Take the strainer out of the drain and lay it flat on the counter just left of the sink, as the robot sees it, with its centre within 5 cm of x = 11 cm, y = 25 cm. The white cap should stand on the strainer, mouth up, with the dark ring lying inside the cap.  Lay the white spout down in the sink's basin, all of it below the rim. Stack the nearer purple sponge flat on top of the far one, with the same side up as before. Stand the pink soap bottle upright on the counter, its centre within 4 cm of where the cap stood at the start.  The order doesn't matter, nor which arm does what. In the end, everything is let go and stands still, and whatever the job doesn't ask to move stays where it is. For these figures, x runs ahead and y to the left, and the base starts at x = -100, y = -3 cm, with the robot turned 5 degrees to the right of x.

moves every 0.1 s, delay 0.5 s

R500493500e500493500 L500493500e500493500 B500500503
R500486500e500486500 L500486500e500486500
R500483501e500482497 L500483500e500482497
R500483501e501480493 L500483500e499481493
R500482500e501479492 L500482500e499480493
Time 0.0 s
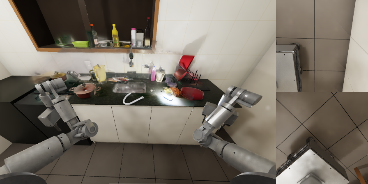C536 R636652357502600493574494433096e599638329 L368647356498600500502500600096e415631332 E500536

R500482500e500479494 L500482500e499480495
R500483501e501480492 L500483501e499481493
R499481500e501478492 L500482500e499480492
R500482499e501479493 L500482500e499480494
R500482500e500480495 L500482500e500480496
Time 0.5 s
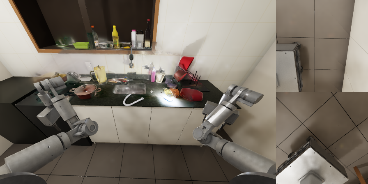C536 R635653351502600493574494433096e598640325 L367648351498600500502500600096e414633328 E500536

R500483501e501480493 L500483500e499481494
R500482500e501479493 L500482499e499480493
R500482500e500480495 L500482500e499480495
R500483501e501480493 L500483501e499481493
R500482500e501479492 L500481500e499480493
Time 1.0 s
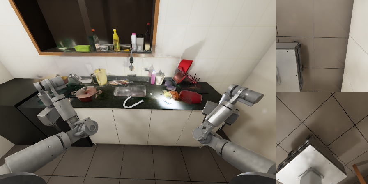C535 R635651354502600493573494432096e598639329 L367646358498600500504500600096e414631334 E500536

R500482499e501480494 L500481500e499480495
R499483500e501480492 L500483500e499481492
R500481500e501478492 L500482499e500480492
R500481500e501479494 L500482500e500480494
R500482500e500480495 L501482500e500481496
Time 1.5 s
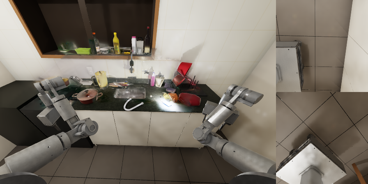C535 R637650359502600493574494433096e600638333 L369645357498600500502500600096e416630335 E500536

R500483501e500480493 L500483500e499482494
R499482500e500479493 L500482500e499480493
R500487500e500485494 L500487500e500486495
R500495501e501492493 L500495500e499493493
Re501495490 Le499497491
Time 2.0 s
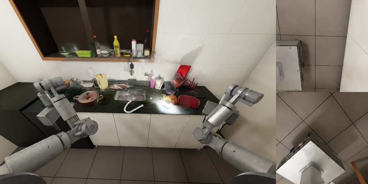C536 R637654354502600493574494433096e600642329 L368650354498600500502500600096e416634332 E500536

Re501496494 Le499497494
Re500499496 Le500499496
Re500498496 Le500499496
hold
hold
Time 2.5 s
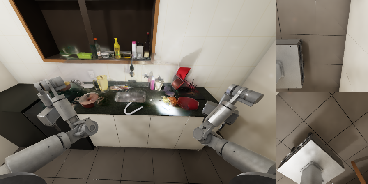C535 R634646359502600493573494432096e597633333 L366641360498600500503500600096e413626337 E500536

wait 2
B504503506
B508506511
B511510515
B514512518
B516514520
B517515521
B517515521
B517515521
B517515521
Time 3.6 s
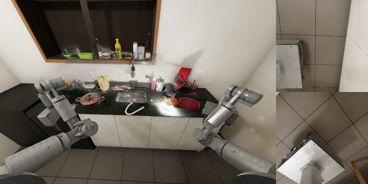C535 R637653358502600493574494433096e600640331 L369648356498600500502500600096e416633333 E500536

B517514521
B517514521
B517514521
B517515521
B517515521
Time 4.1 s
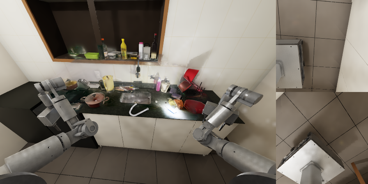C537 R632654353502600493574494433096e595641326 L364649351498600500502500600096e411634328 E500536

B517515521
B517515522
B517514522
B517514522
B517514521
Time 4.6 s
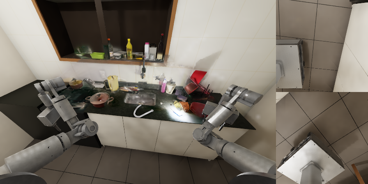C536 R634652355502600493574494433096e597640328 L366647354498600500502500600096e413632331 E500536

B517514521
B517515521
B517515521
B517515521
B517515521
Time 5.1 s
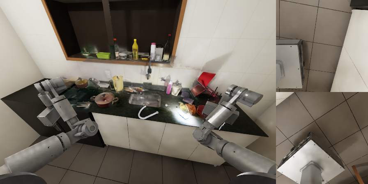C536 R635650356502600493574494433096e599637329 L367645353498600500501500600096e414630330 E500536

B517514521
B517514521
B517514522
B517514522
B517515522
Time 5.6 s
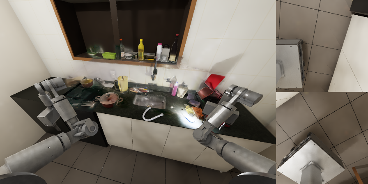C536 R631651357502600493574494433096e594638330 L362646355498600500502500600096e410630332 E500536

B517515521
B517515521
B517514521
B517514521
B517514521
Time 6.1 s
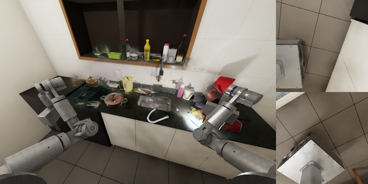C536 R630651358502600493574494433096e593638331 L361646356498600500502500600096e408631333 E500536

B517514522
B517514522
B517514521
B517514521
B517515521
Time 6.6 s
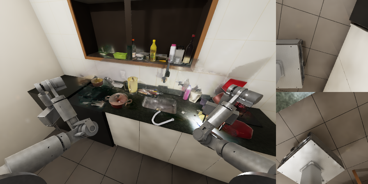C536 R633651355502600493574494433096e596639328 L365646354498600500502500600096e412631331 E500536

B517515521
B518515521
B518514521
B518514522
B517514522
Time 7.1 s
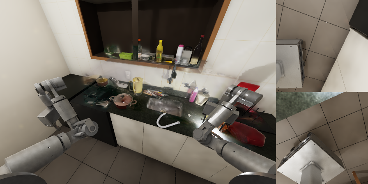C535 R630651358502600493574494433096e593638331 L362646357498600500502500600096e409631333 E500536

B517514521
B517514521
B517514521
B518514521
B518514521
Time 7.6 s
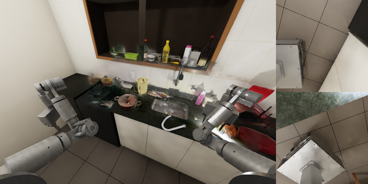C535 R635651357502600493574494433096e598639330 L367646355498600500502500600096e414631332 E500536

B518514522
B517514522
B517514522
B517514521
B517514521
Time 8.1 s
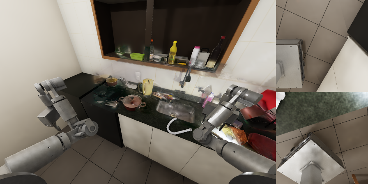C536 R637651358502600493574494433096e601638331 L369646355498600500502500600096e416630333 E500536

B518514521
B518514521
B518514521
B518514522
B517514522
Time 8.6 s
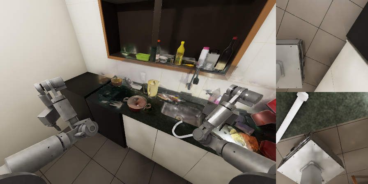C535 R635653357502600493573494432096e597641331 L366648359498600500503500600096e413633335 E500536

B517514521
B517514521
B517514521
B518514521
B518514521
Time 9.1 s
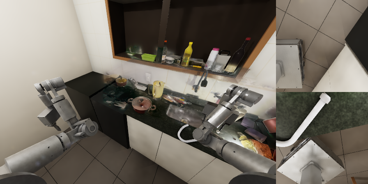C535 R634650357502600493574494433096e597637330 L366645356498600500502500600096e413629333 E500536

B518514522
B518514522
B518514522
B517514521
B517514521
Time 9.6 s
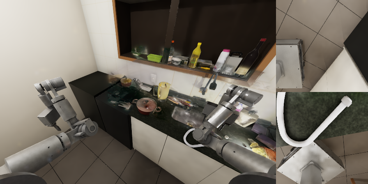C536 R630654354502600493574494432096e593641327 L362649354498600500503500600096e409634331 E500536

B517514521
B514510516
B510507511
B507504507
hold
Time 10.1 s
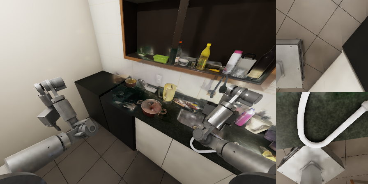C536 R635650357502600493574494433096e599637331 L367645357498600500502500600096e414630334 E500536

hold
hold
hold
E262529
E262529
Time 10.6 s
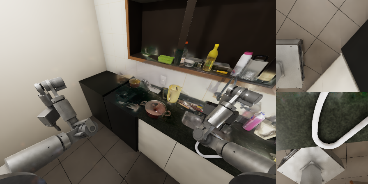C536 R635653352502600493573494432096e598640326 L367648355498600500504500600096e413632331 E499536

E303512
E373501
E444501
E488501
hold
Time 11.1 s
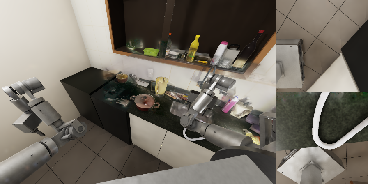C540 R616651373503600494583494445096e583639341 L351647331498600500487500599096e401631315 E492539

hold
R500508507501499500460
R500516515502498501460
R501527524503497502468e499503489
R501534532504496502480e502505489
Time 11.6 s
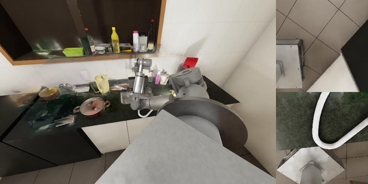C542 R503650413506600497599494508096e497637367 L321645216498600499428500570096e370629235 E453541

R500539533503496502493
R501542537504496502500
R501542538505495502500
R502542538505495502500
R502544536504496502500
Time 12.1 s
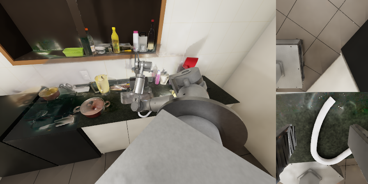C542 R503658422505600502599495512045e499639365 L321645216498600499428500570096e370629235 E453541

R501545535504496502500
R500547531505495502500
R500549528505495502500
R499550522504496502500
R498549518504496502500
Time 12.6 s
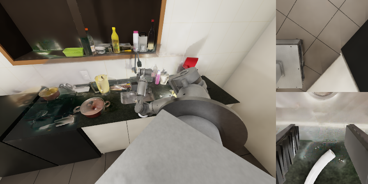C542 R503681443500599511598498521042e505645365 L321645216498600499428500570096e370629235 E453541

R498539512503496502500
R499530507502497501500
R500516503
R500504500
hold
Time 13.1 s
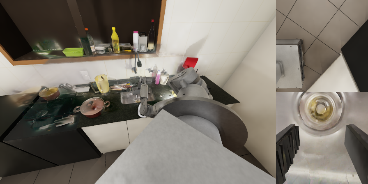C542 R502707459494598521596500529041e514652365 L321645216498600499428500570096e370629235 E453541

hold
R498510503497500499480
R496520507495500499480
R496523509495500498493
R496525509494500498500
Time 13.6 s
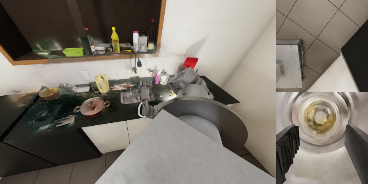C542 R502717461492597523595500532041e519654365 L321645216498600499428500570096e370629235 E453541

R497518507496500499500
R499510504
R499508501
R500508500
R500508500
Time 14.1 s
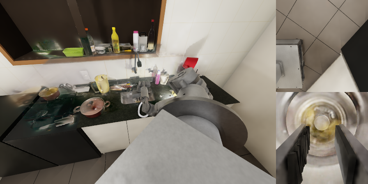C542 R500726464495599516595500532023e519652371 L321645216498600499428500570096e370629235 E453541

R500508500
R500504500
hold
hold
hold
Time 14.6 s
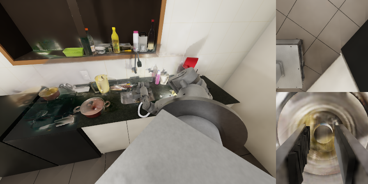C542 R499732465495599514595500532022e520651376 L321645216498600499428500570096e370629235 E453541

R500500500499500500495
R500500500499500500495
R500500500500500500491
R500500500500500500495
R500500500500500500491
R500500500500500500495
R500500500500500500495
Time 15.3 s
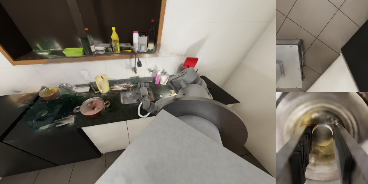C542 R499733465495599513595500532019e521651377 L321645216498600499428500570096e370629235 E453541

R500499500500500500495
R500500500500500500505
hold
hold
hold
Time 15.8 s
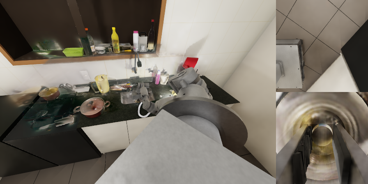C542 R499733466495599513595500532019e521651377 L321645216498600499428500570096e370629235 E453541

R500488500
R500476500
R497471499
R495469498
R488461494504498501500
R483454491507496502500
R473454486506495503500
R465455485505495502500
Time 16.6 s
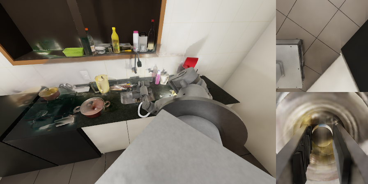C542 R499727465495599513595500532019e519650375 L321645216498600499428500570096e370629235 E453541

R456462484502494501500
R451469484500494500500
R448473485500494500500
R446475485499494500500
R444483485498494499500
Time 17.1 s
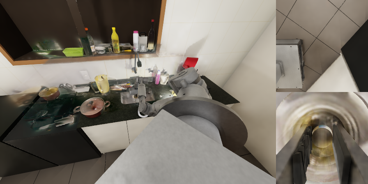C542 R490705460492597521593500537019e511648368 L321645216498600499428500570096e370629235 E452541

R442490486497494498500
R444497487496495498500
R446502489496495498500
R459506492497495499500
R472507495498497499500
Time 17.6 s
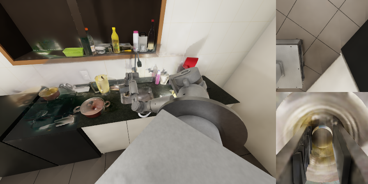C542 R463690452490598519588500547019e498638365 L321645216498600499428500570096e370629235 E452541

R485509497
R492509499
R497512499
R499512500e507506506
R500507500e505505505
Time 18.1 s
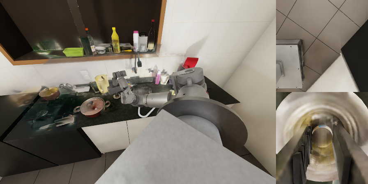C542 R437691446492599512584500555019e490625371 L321645216498600499428500570096e370629235 E452541

R502502501
hold
hold
hold
R500500500500499500514
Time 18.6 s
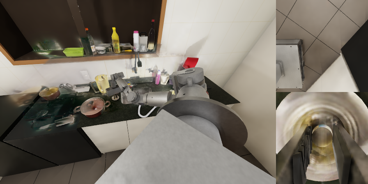C542 R434696446492599512584500555019e491624375 L321645216498600499428500570096e370629235 E452541

R500500500500499500505
hold
hold
hold
hold
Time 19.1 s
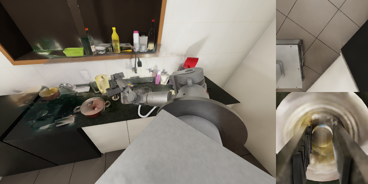C542 R434697446492599512583500555023e491625375 L321645216498600499428500570096e370629235 E452541

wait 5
R501486500
R503472500
R523471499500503500500
R542474498500505500500
R554485497500506500500
R560493497500507500500
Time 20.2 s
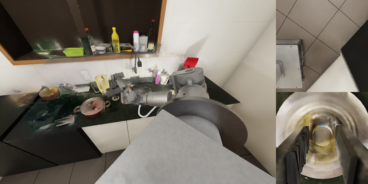C542 R434696446492599511583500556024e491625374 L321645216498600499428500570096e370629235 E452541

R562496496500507500500
R562496497500507500500e523528493
R563496498500507500500e524526498
R564496499501507500500
R563497500501507500500
